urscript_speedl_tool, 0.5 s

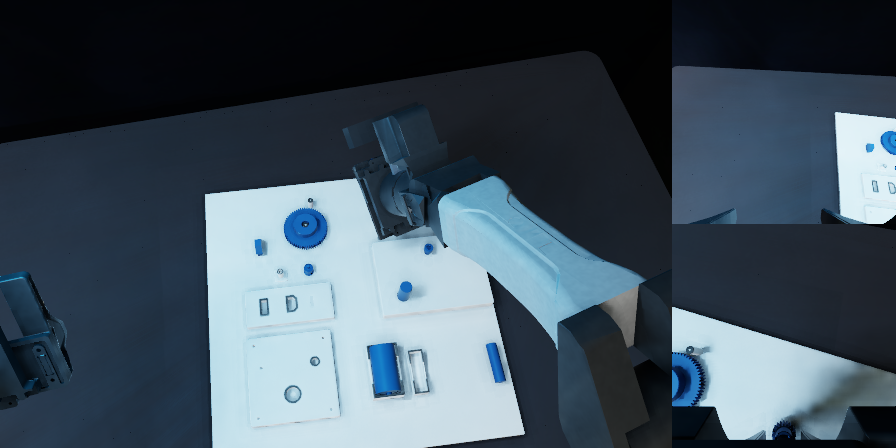R 79 735 346, -21 86 47, 91 0 41, 30. L -287 525 124, -17 64 75, 97 -1 23, 73. Camera 769, 0 91 42, 100 0 0

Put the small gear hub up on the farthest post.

speedl(in_tool([0.000, 0.000, 0.001, 0.00, 0.01, 0.00]), a=5) # right
rq_move(243) # right
speedl(in_tool([0.000, 0.000, 0.000, 0.00, 0.00, 0.00]), a=5) # left
rq_move(2) # left
